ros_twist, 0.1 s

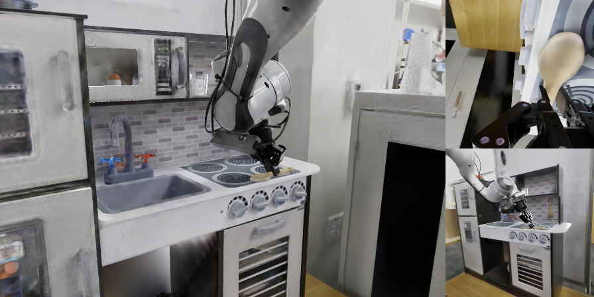R 688 -153 18, 7 -50 -86, 99 13 0, 18. Camera -2 473 273, 81 -55 -21, -56 -83 0

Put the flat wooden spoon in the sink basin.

twist: {linear: {x: -0.024, y: 0.008, z: 0.096}, angular: {x: 0.00, y: 0.00, z: 0.00}}
gripper: {position: 0.000}
